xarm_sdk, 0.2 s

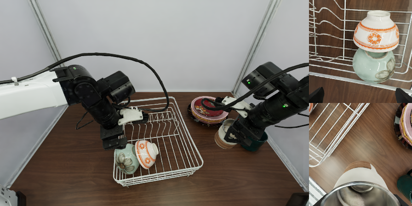R 208 -253 221, 30 23 -93, 72 -69 6, 76. L 220 121 191, 21 -17 -96, -96 -24 -16, 92. Camera -87 5 582, 77 0 -63, 0 -100 0
right.set_servo_cartesian([207.7, -253.1, 220.9, 176.4, -21.8, 47.2])
right.set_gripper_position(693)
left.set_servo_cartesian([220.4, 120.5, 190.7, -170.4, -12.2, -78.1])
left.set_gripper_position(841)

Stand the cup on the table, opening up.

right.set_servo_cartesian([194.8, -292.9, 194.4, 177.7, -18.0, 49.3])
right.set_gripper_position(644)
left.set_servo_cartesian([222.8, 97.6, 184.1, -175.2, -12.4, -80.1])
left.set_gripper_position(845)
